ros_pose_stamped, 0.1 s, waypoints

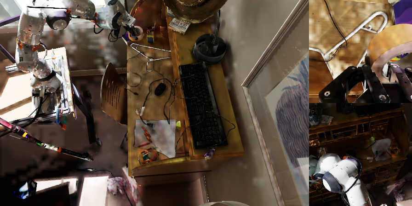R 677 184 123, 34 -7 -94, 18 98 -1, 25. Camera 497 -978 1320, 12 43 -90, 96 -28 -1
pose: {position: {x: 0.6768, y: 0.1840, z: 0.1225}, orientation: {x: 0.088, y: 0.980, z: -0.020, w: 0.176}}
gripper: {position: 0.0246}

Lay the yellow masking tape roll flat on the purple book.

pose: {position: {x: 0.6690, y: 0.2575, z: 0.1163}, orientation: {x: 0.105, y: 0.976, z: -0.017, w: 0.188}}
gripper: {position: 0.0000}
